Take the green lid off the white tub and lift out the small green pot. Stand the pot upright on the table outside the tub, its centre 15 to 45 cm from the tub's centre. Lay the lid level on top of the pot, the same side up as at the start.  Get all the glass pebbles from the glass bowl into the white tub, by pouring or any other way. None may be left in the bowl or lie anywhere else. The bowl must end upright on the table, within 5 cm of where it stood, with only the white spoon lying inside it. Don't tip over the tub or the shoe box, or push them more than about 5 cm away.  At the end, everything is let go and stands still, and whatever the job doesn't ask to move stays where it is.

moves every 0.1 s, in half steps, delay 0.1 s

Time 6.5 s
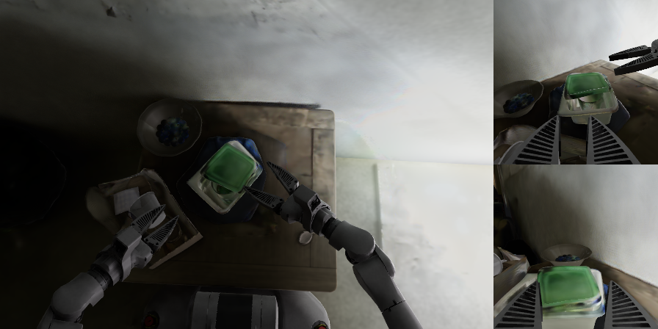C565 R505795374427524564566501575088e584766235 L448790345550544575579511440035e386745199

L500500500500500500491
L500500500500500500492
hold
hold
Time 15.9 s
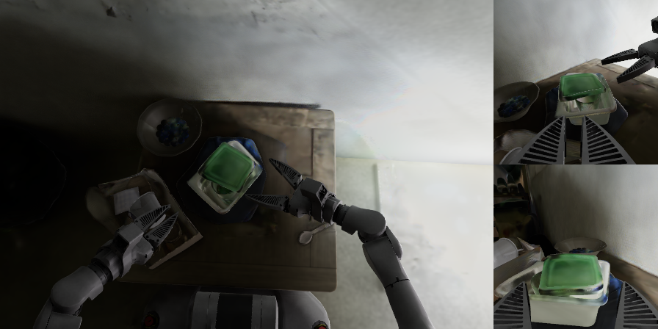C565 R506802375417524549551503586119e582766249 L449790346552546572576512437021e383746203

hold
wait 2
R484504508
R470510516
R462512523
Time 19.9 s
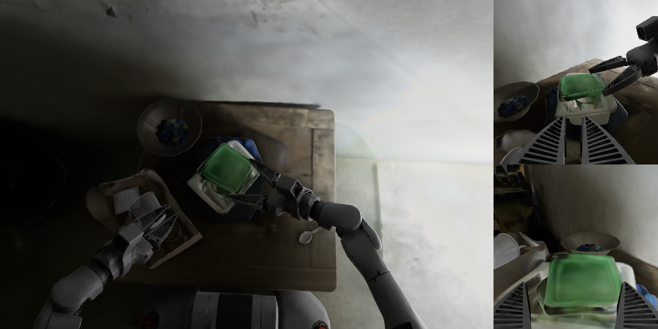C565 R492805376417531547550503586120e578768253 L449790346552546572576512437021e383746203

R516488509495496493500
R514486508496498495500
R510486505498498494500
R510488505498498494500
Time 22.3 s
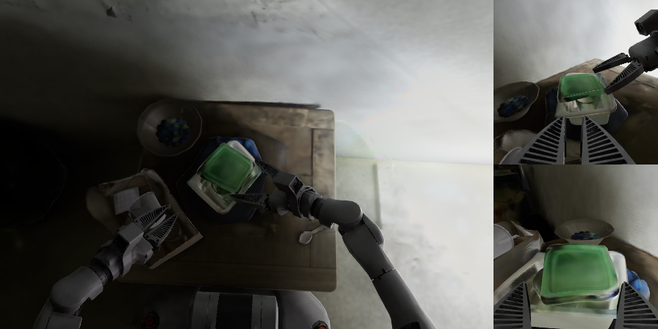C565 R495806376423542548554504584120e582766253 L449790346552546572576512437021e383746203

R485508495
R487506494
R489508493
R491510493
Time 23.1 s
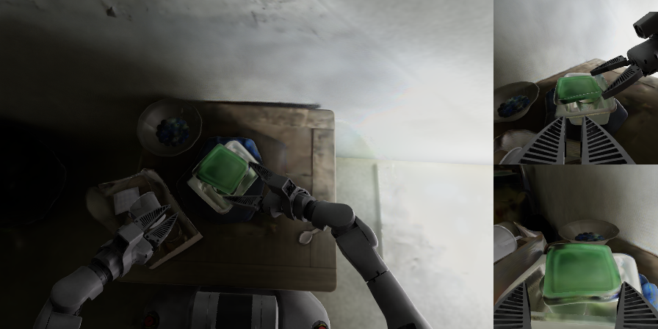C565 R491807375423541548554504584120e581767252 L449790346552546572576512437021e383746203

R499508498
R499510498
R501508497
R502506499
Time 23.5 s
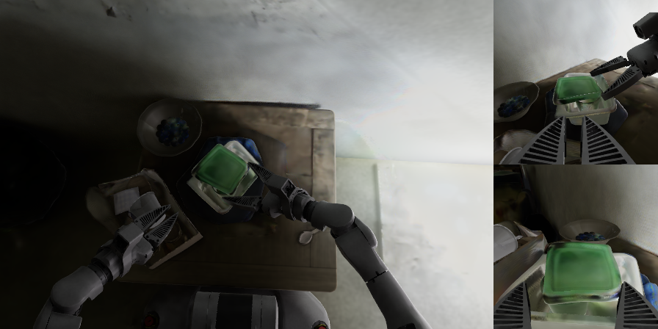C565 R490807375423542548554504584120e580767252 L449790346552546572576512437021e383746203

R502504499
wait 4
R504500505501498502500
R511500511502496506500
R503494518505496509500
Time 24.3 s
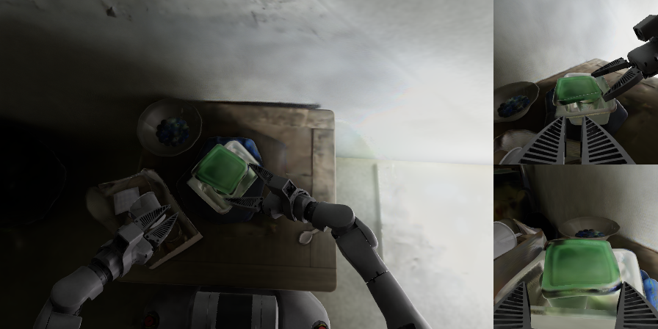C565 R491809375422542547554505584120e580767252 L449790346552546572576512437021e383746203

R496494518507498506500
R491494516506498504500
R492494512504498505500
R492494512504498505500
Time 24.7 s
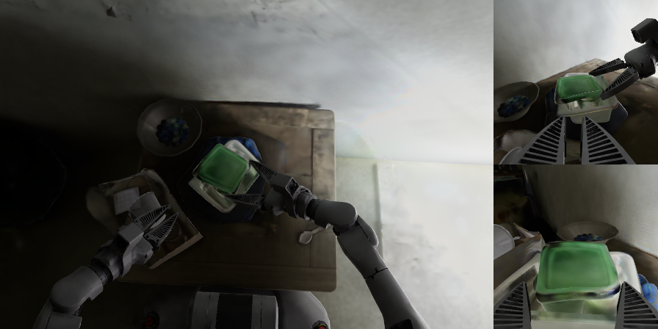C565 R491809378420537547553505585120e578768254 L449790346552546572576512437021e383746203

R491494510504498505500
R489494511
R492494507
R495494504
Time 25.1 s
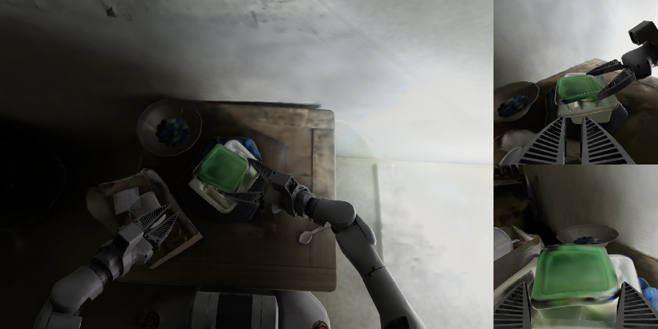C565 R490809379419535547552505585120e576768255 L449790346552546572576512437021e383746203

R497494503
R496494501
R498494501
R498494501
R498494501
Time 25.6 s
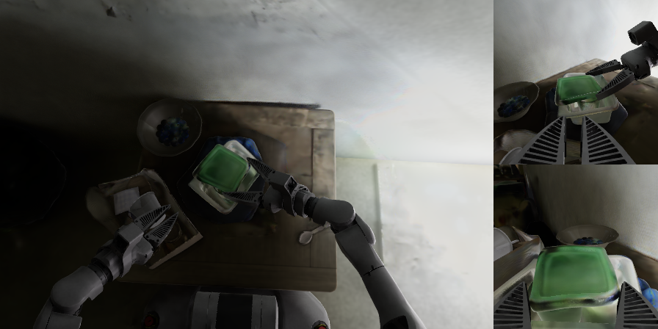C565 R490809380419535547552505585120e576768256 L449790346552546572576512437021e383746203

R498496501
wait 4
R502498499501492502500
R501498497501484502500
R504496505502490499500
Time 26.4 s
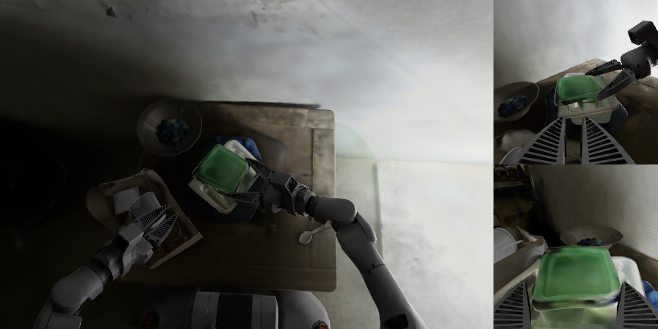C565 R489809379417534544548505588120e576768257 L449790346552546572576512437021e383746203

R503494507
hold
hold
hold
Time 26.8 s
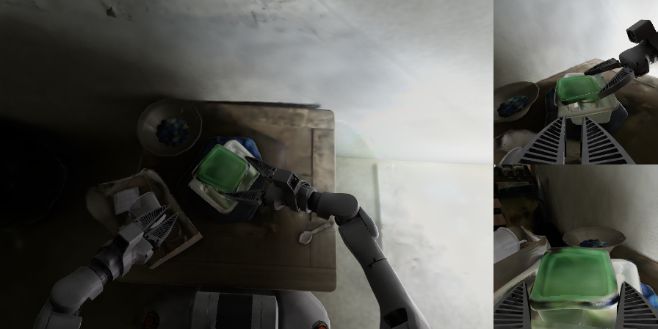C565 R490808379416534542545504589120e576767260 L449790346552546572576512437021e383746203

R502500499500500500495
R502500499500500500495
R501500502500502500491
R501500502500502500491
R502502499498500501491
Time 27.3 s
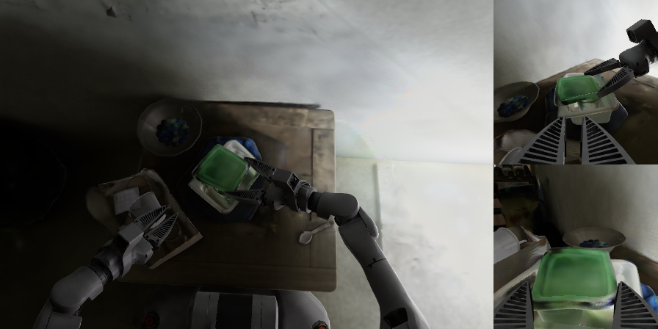C565 R489808379416534542545504589111e576767260 L449790346552546572576512437021e383746203

R502502499498500501491
R501500502500500500495
R501500502500500500495
R503500501500500500495
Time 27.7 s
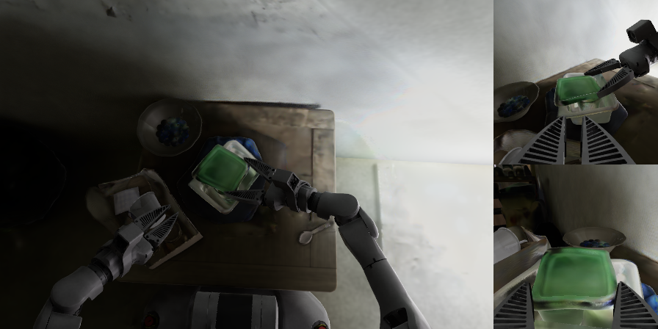C565 R489808379416534542545504589111e576767260 L449790346552546572576512437021e383746203

R501500502500500500506
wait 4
R500498500
R500494500
R500490500
R499486498
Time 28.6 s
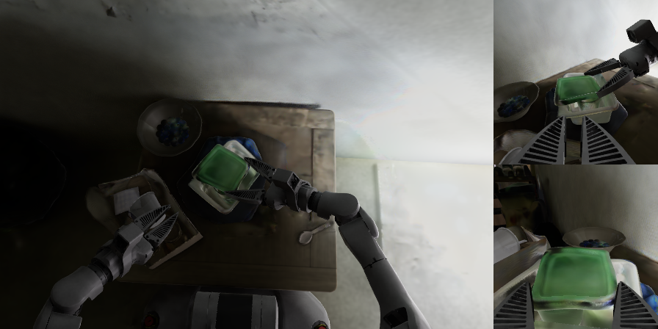C565 R490808379416534541545504589111e576767260 L449790346552546572576512437021e383746203

R500484500
R503486501
R503492501
R503496501
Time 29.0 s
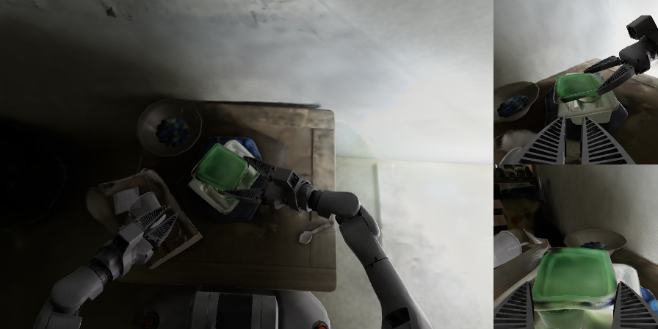C565 R489806379415534541545504589111e577767260 L449790346552546572576512437021e383746203

hold
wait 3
R500482500
R500466500
R520464480499510498500
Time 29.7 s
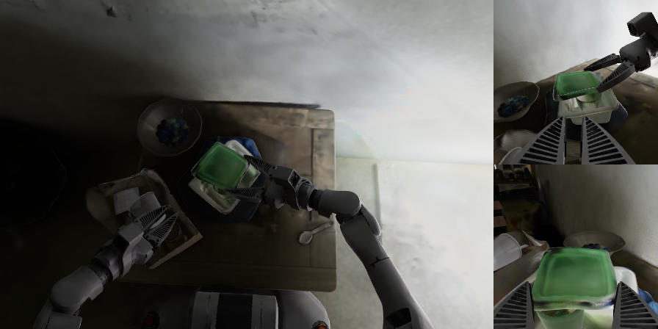C565 R490803379415534541545504589111e578767258 L449790346552546572576512437021e383746203

R538470460499520498500
R529494451497514499500
R528512445495512498500 L503502503500502500500
R542510446496520500500 L508504505501506502500
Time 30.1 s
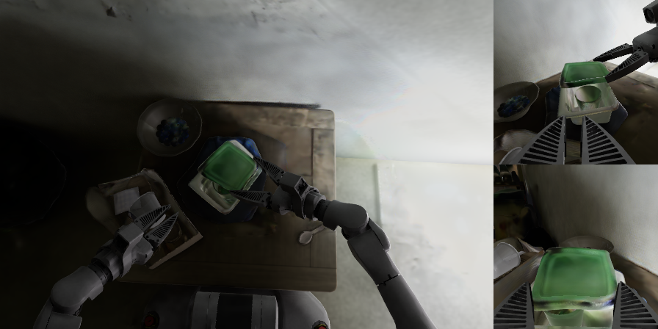C565 R496796374421534551555503583111e584765247 L449790346553546572576512436021e383746203

R541516438496520500500 L510504505499508503500
R538522430495520498500 L514504510499510503500
R543516433495520498500 L520506514499514503500
R539516432496520500500 L523506515499516503500
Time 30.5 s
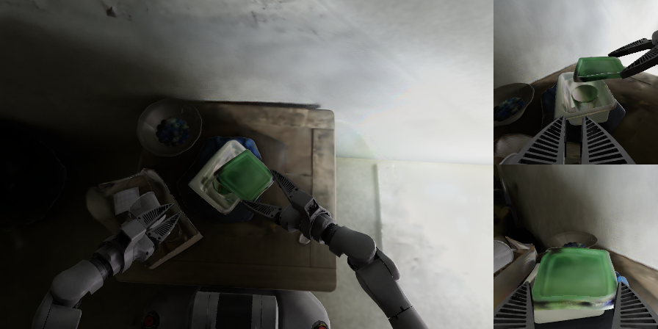C565 R506796365430535563568503573111e589761229 L451792347556547568572513432021e380747208

R539516434496520500500 L523508517500516504500
R539512434496520501500 L526508518500518504500
R536512437496520501500 L524508519500518504500
R538510437498522501500 L524506519500518504500
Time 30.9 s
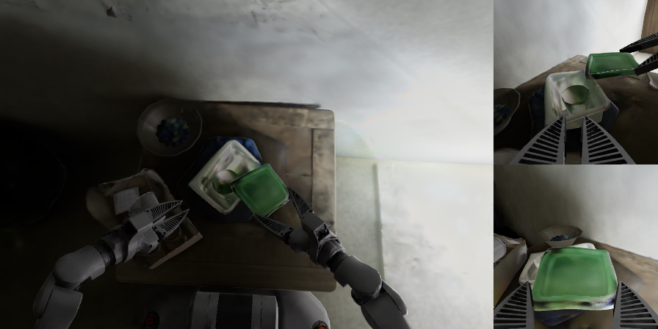C565 R516797354441537572579504562111e590755211 L456794350562550560563514424021e376747219

R543508437498522501500 L527504520500518504500
R541508440498522501500 L525504521500518504500
R542506441497522499500 L523502521500518504500
R544504441498522501500 L523502521500518504500
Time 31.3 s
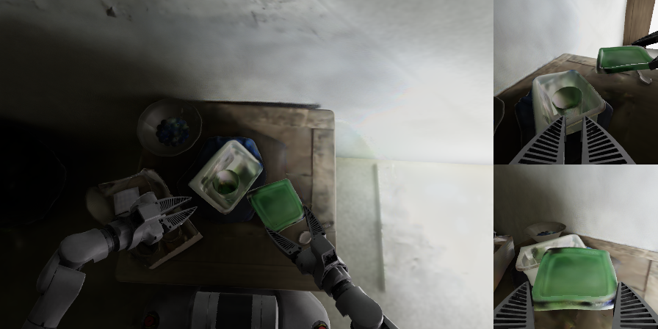C565 R525798343454538580588504548111e586748194 L461797353568553551552515416021e372747231

R543504443498522501500 L523502521501518504500
R545504445498524501500 L524502523501518504500
R548500446500524500500 L522504524500518504500
R543500450500520500500 L517500523500516504500
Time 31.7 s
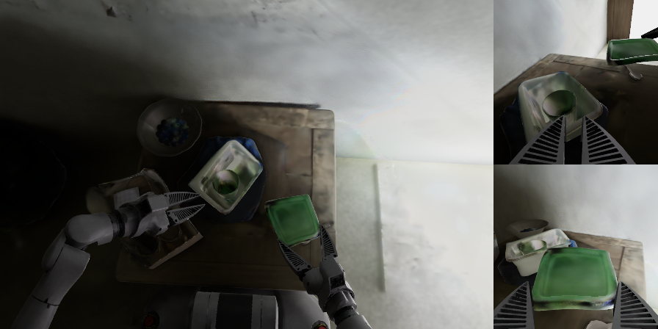C565 R535799332468539586594504533111e580739180 L466799356572555541540515410021e370746243

R526500467498512501500 L510496520501510502500
R522500473500512500500 L508496516503508501500
R523498476502512499500 L512500510501508502500
R519498476500510500500 L511500511501508502500
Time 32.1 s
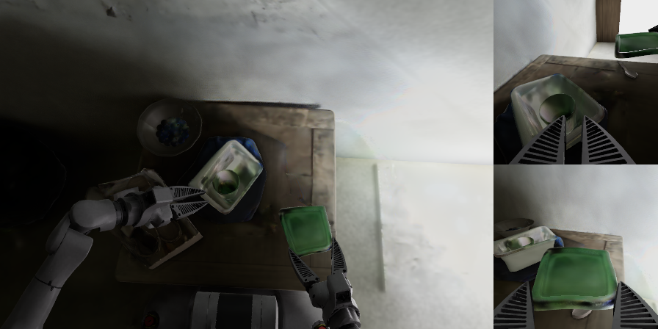C565 R541799325477539589597503523111e574732172 L469800359575557535533515407021e370745252

R516498479500508500500 L507500512501506502500
R511498483500506500500 L504500509501506502500
R508498486501506502500 L503500507
R505496490 L503500507503504501500
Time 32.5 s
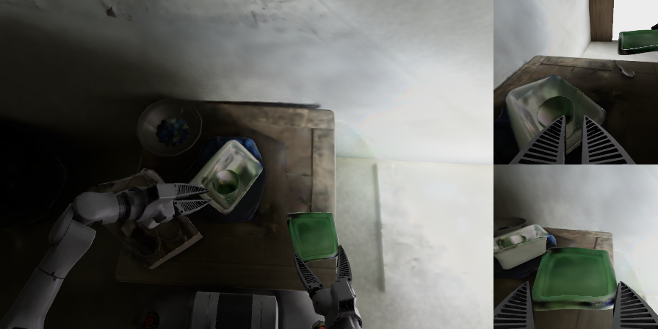C565 R545800321482540590598503518111e571729169 L471800360576557532529514405021e371744257

R505498492500504500500 L504502505
R505500492 L504502505501502502500
R505498492500504500500 L503502503
R505498490 L501502504501504502500
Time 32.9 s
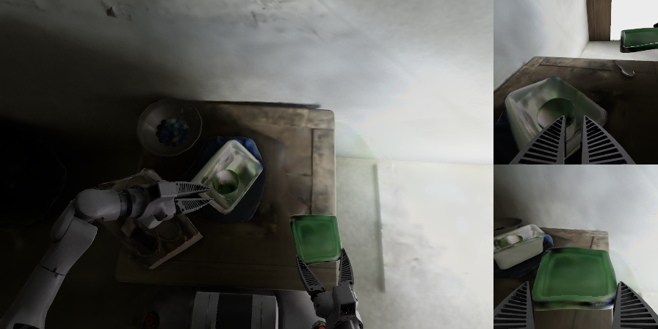C565 R546800320485540590599504515111e570727167 L472800361576558531527515405021e371744258

R500496496
R497496499
R498496501
R498496501
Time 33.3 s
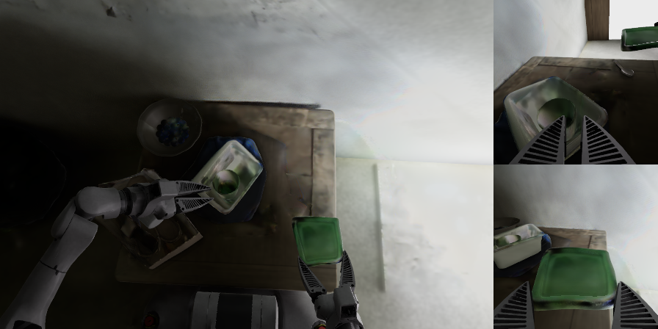C565 R547800319486540590599504514110e569726167 L472800361576558530525515405021e371744260

R498496501
R498496501
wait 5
L512506504
L524512508
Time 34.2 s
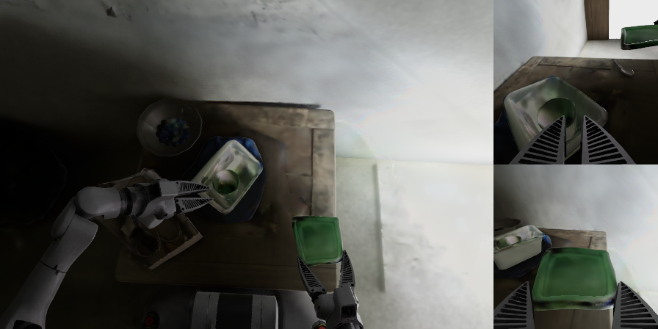C565 R547799319486540591599504514110e569726166 L472801361576558529525515404021e372745260

L539518519
L543520524
L538514522
L526516518
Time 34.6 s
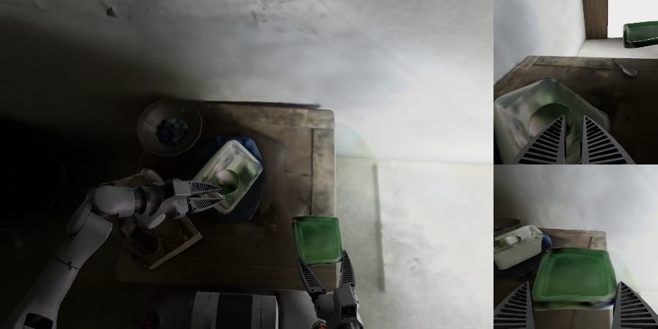C565 R547799319486540591599504514110e569726166 L480806363576558529524515404021e375748264

L518518515
L515516511
L514512510
L512510508
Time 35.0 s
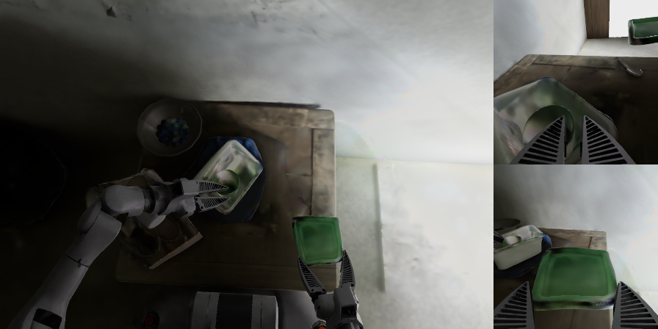C565 R547799319486540591599504514110e569726166 L484810365576558529525515404021e378750267

L509508507
L507506506
L507506506
L507506506
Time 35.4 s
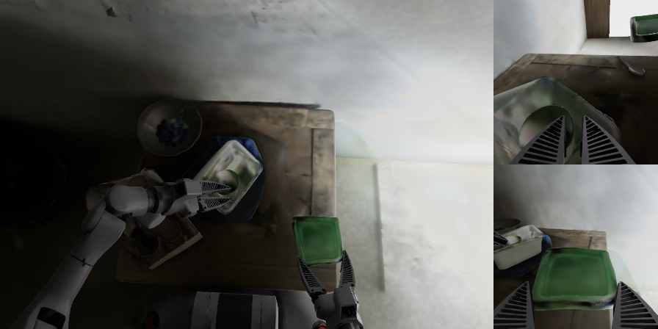C565 R547799319486540591599504514110e569726166 L485812366576558529525515404021e379751268

L507506506
L506504504
L503500503
hold
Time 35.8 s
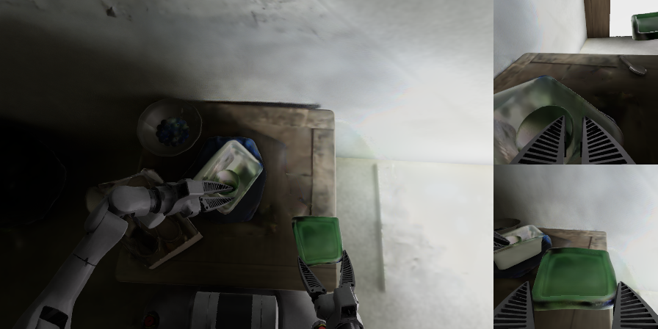C565 R547799319486540591599504514110e569726166 L486813366576558529525515404021e380752269

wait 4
L500500500500500500495
L500500500500500500495
L500500500500500500492
L500500500500500500493
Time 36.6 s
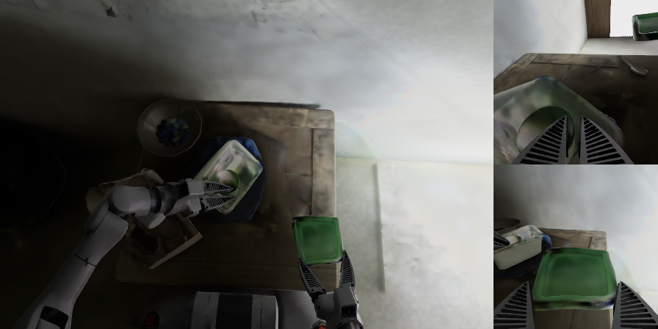C565 R547799319486540591599504514110e569726166 L486813367576558529525515404014e380752269

L500500500500500500495
L500500500500500500495
L500500500500500500495
hold
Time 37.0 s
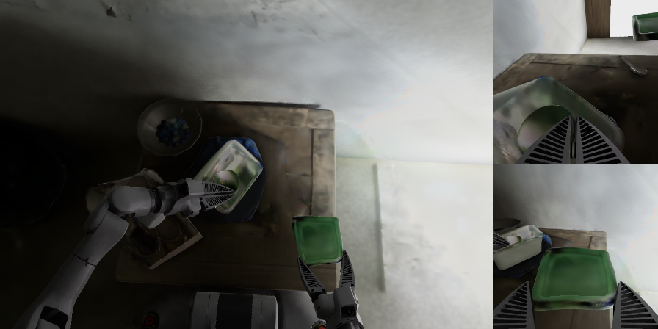C565 R547799319486540591599504514110e569726166 L486813367576558529525515404004e380752269

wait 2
L500484500500500500506
L500468500
L498438501
L499418498
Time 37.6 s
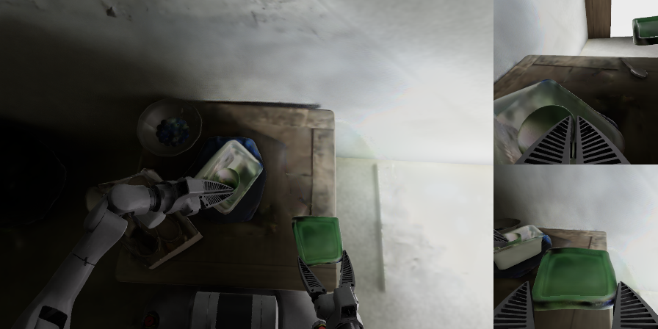C565 R547799319486540591599504514110e569726166 L486809367576558530525516405004e379751269

L502408499
L503406497
L501440497
L501478497
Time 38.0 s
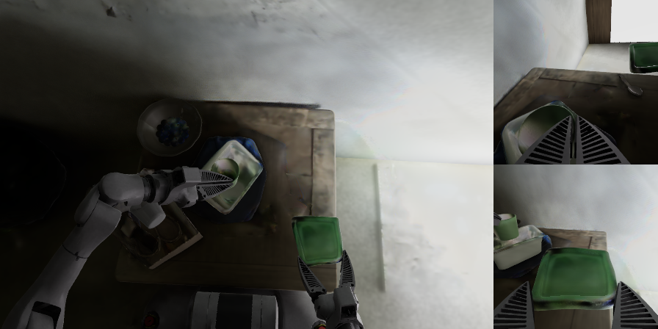C565 R547799319486540591599504514110e569726166 L486792367576558530525516405004e377748271

L500496496
L500498496
L501498497
L501498497
L501498497
hold
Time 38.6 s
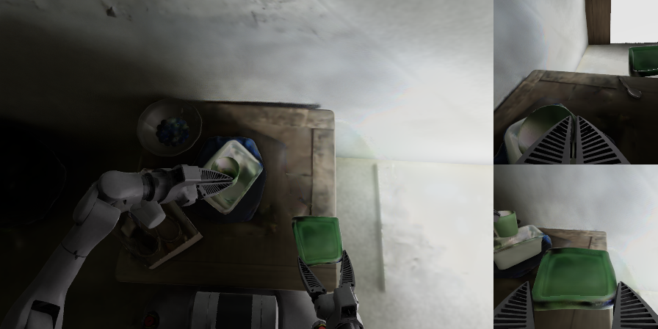C565 R547799319486540591599504514110e569726166 L486791367576558529525516404004e377747272

hold
L519500506500496500500
L537500512500492500500
L556498518500488500500
L565496525500484500500
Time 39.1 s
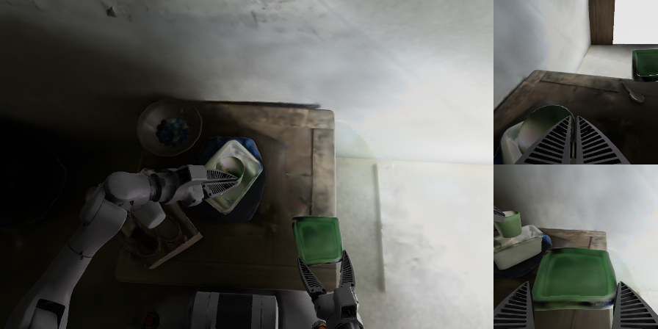C565 R547799319486540591599504514110e569726166 L491791368575559532529515405004e380749273

L562494524502486499500
L565492525502488499500
L567494526502486499500
L567490526502486499500
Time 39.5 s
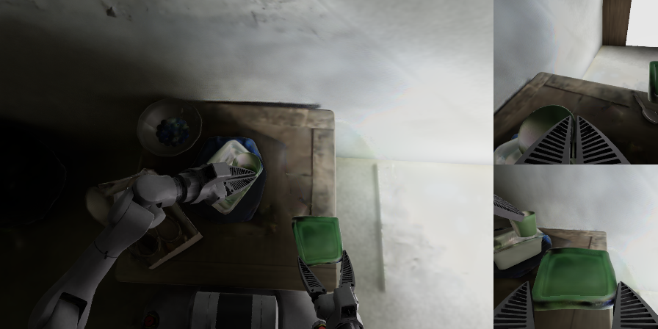C565 R547799319486540591599504514110e569726166 L504791372571559539538514409004e389755280

L569492525502486499500
L570492527502484499500
L567494526502484499500
L569494525502486499500
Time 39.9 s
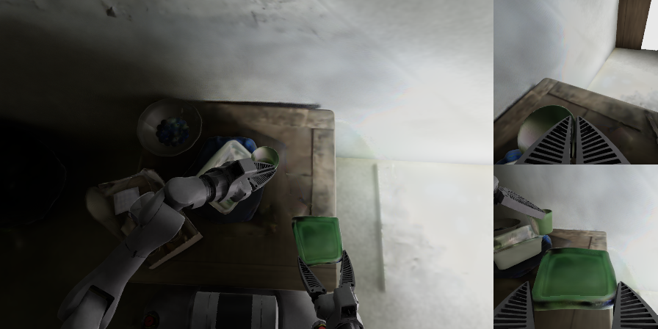C565 R547799319486540591599504514110e569726166 L518791376567558546547515413004e403760286

L571494525500486500500
L569494523500486500500
L569504523502486499500
L569516523502484499500
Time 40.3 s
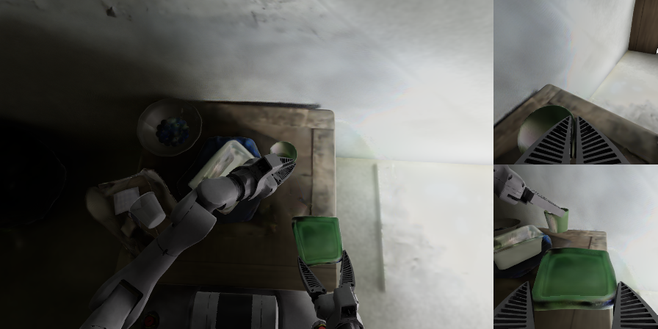C565 R547799319486540591599504514110e569726166 L531791381562558553556515418004e419762290

L565520519500486500500
L547538510500492500500
L528556507
L517564504500496500500
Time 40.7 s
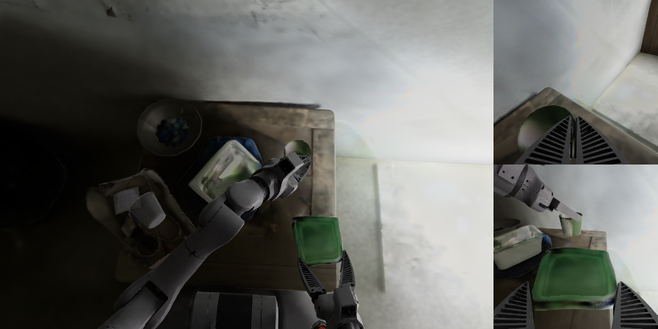C565 R547799319486540591599504514110e569726166 L541797385557558558562515423004e431764289

L510540503
L506534500
L501534502
L500536500
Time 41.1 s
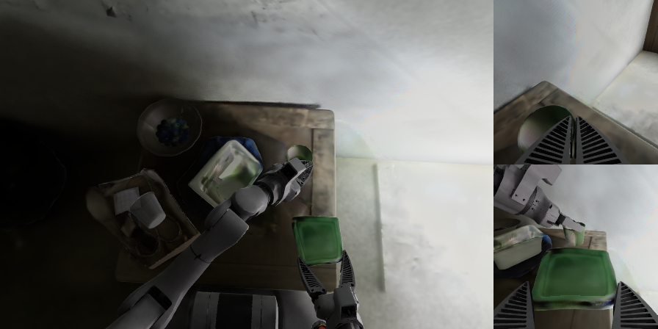C565 R547799319486540591599504514110e569726166 L543805385557558558563514424004e433766286

L498530501
L498524501
L498520501
L498516501
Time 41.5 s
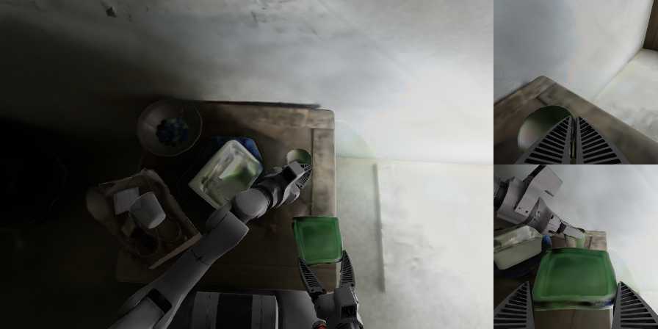C565 R547799319486540591599504514110e569726166 L543810385557558558563514424004e432767284

L498514501
L498514501
L500514500
L500514500
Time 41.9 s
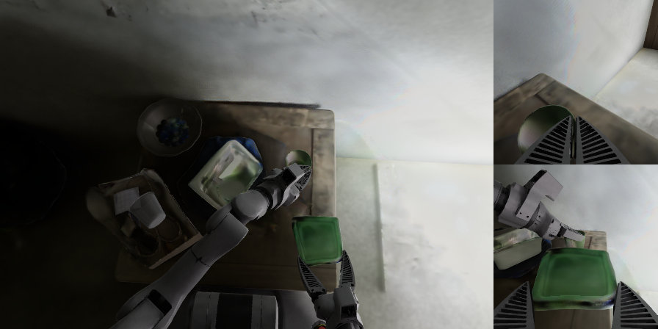C565 R547799319486540591599504514110e569726166 L543813385557558558563514424004e432767284

L500510500
L498506501
hold
hold
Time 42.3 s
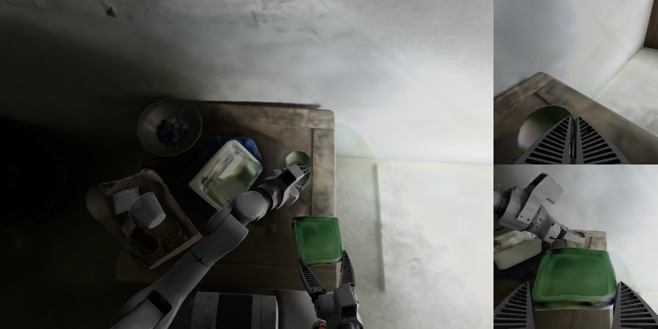C565 R547799319486540591599504514110e569726166 L543814385557558558563514424004e432768283

hold
L500502500503500501525
L500502500501500502525
L500502500501500502515
hold
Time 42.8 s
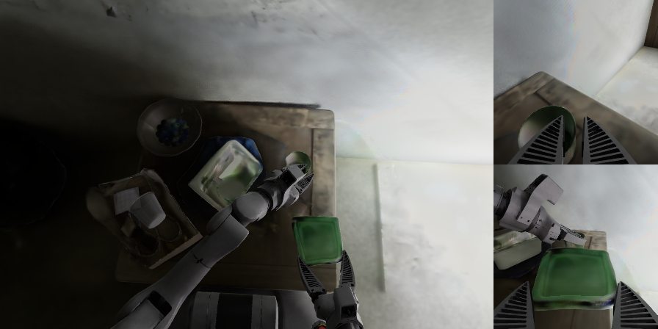C565 R547799319486540591599504514110e569726166 L543815385556558559563515424026e432768283

hold
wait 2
L501482504503500497500
L504466505508500493500
L507436508514500486500
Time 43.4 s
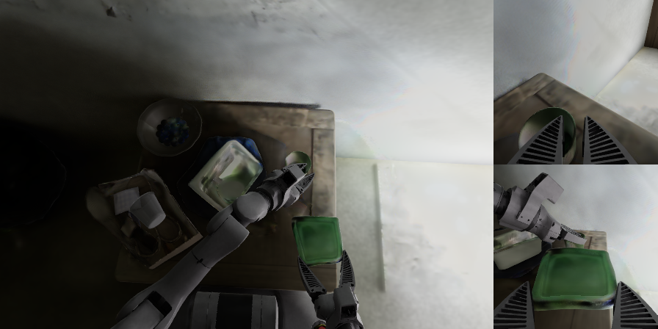C565 R547799319486540591599504514110e569726166 L544812385557557559563516424027e432768282

L506420511517500483500
L507408512520500480500
L507406512520498480500
L503444507512498487500
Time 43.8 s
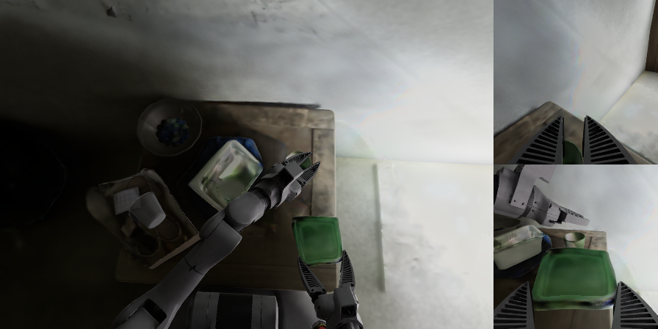C565 R547799319486540591599504514110e569726166 L546796388563541566565517426027e429770278

L499482503
hold
L496500501
L496498501
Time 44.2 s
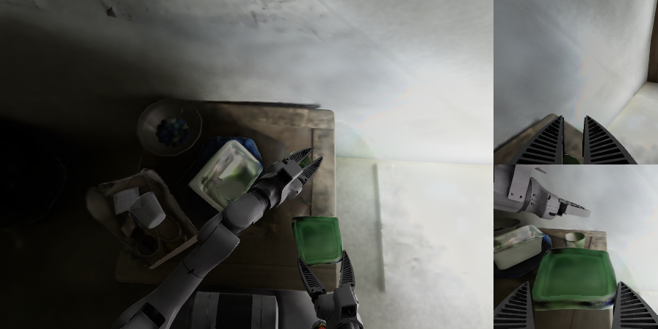C565 R547799319486540591599504514110e569726166 L547791388565536567566517427027e429771277

hold
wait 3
L497500503e498500501
L486498509503498503500e499502496
L472496517507496506500e498504490
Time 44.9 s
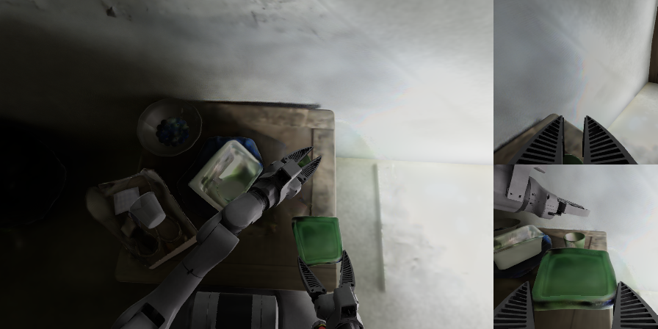C565 R547799319486540591599504514110e569726166 L545791389564536568567518428027e428771276

L460496519510494509500e498508484
L449494523513492512500e498510477
L437496526514492514500e498512471
L424496526515490516500e498512467
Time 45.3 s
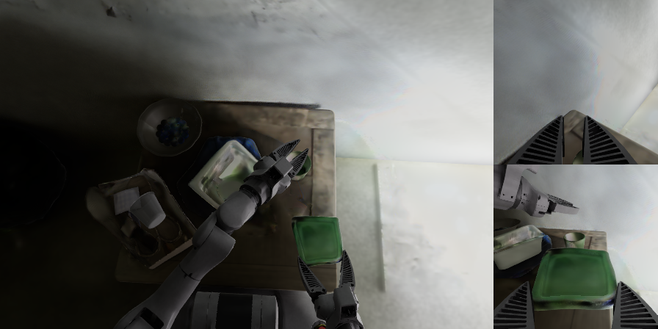C565 R547799319486540591599504514110e569726166 L535790395557535575569530434027e428772273

L415498523516488520500e499512462
L404502523515488524500e497512458
L394506518514486527500e497512458
L389508512513486529500e498510456
